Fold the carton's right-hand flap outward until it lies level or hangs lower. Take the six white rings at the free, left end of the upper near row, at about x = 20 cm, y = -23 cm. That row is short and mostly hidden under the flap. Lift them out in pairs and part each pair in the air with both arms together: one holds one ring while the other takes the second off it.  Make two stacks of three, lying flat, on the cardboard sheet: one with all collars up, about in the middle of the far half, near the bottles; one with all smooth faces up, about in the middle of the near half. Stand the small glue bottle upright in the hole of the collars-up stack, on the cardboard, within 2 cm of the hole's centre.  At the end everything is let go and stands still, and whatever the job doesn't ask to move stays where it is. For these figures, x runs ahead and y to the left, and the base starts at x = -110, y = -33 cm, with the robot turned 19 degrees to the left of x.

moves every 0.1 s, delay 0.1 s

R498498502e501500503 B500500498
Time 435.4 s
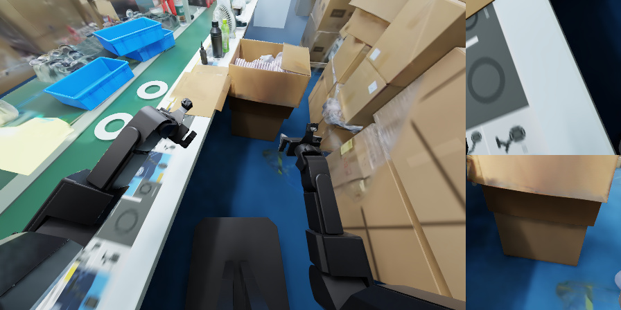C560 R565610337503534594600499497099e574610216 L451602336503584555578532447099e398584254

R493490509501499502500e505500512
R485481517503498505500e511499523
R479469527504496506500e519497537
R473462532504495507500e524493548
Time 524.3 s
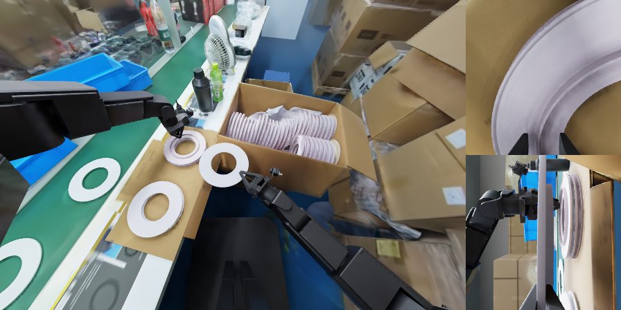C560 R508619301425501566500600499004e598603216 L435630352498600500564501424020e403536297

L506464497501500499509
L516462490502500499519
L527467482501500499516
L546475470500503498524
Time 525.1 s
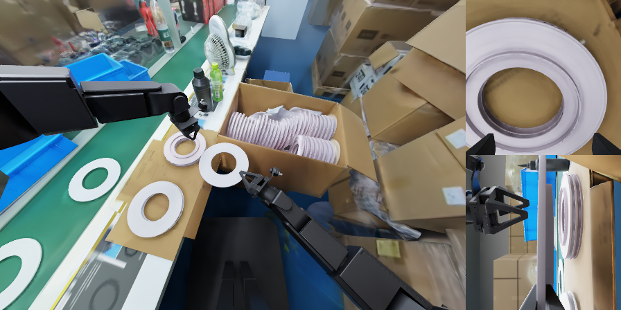C560 R508619301425501566500600499004e598603216 L458611338498600500568502427067e401530297

L554505465499505498500
L539510472499504499500
L529512478499503500500
L516518486
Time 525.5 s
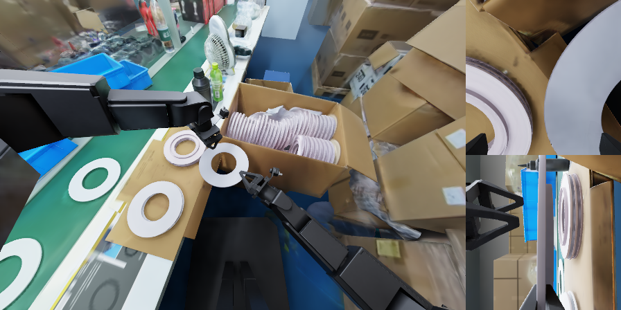C560 R508619301425501566500600499004e598603216 L477611328500600501566501425073e409535302

L508522491e511507505
L499522495e507504503
L496518500
L497513503
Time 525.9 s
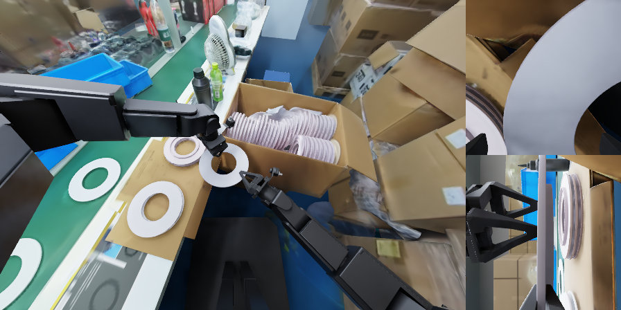C560 R508619301425501566500600499004e598603216 L481618325500600500564500423073e413538304

L498513502
L498510500
L497507501
L497504502
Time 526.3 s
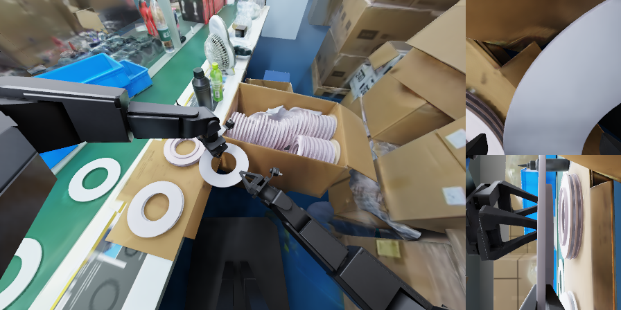C560 R508619301425501566500600499004e598603216 L481621325500600500564500423073e414539304

L498504502
L498504501500499500460
L498504501500499500460
L498503500500499501460
